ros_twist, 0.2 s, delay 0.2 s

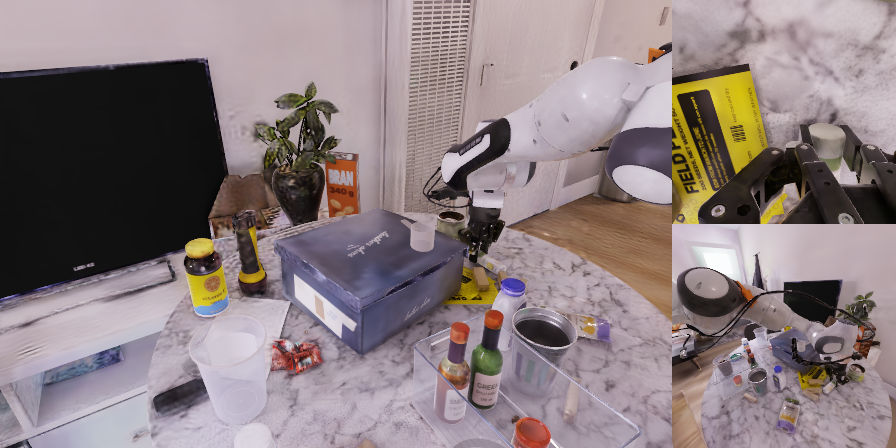R 674 -290 18, 0 -1 -100, -28 -96 1, 30. Camera 267 592 577, 65 -61 -45, -70 -71 -3

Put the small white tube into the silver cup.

twist: {linear: {x: 0.000, y: 0.007, z: 0.069}, angular: {x: -0.01, y: 0.01, z: 0.01}}
gripper: {position: 0.000}
